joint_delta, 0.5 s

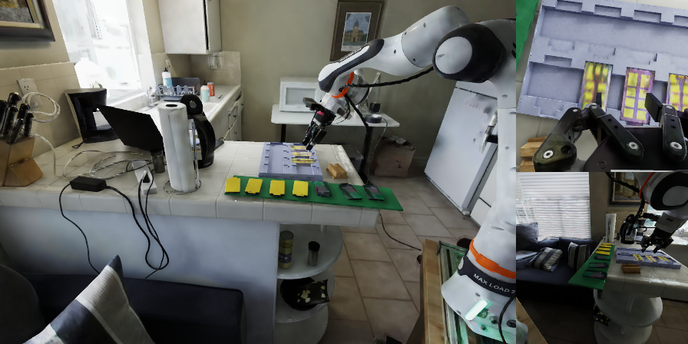R joints -13 20 -19 -104 39 125 89, 622 -256 72, 34 29 -89, 61 -79 -2, 64. Camera 225 698 460, 50 -74 -45, -83 -56 1

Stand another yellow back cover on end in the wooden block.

R472530512501605549460499
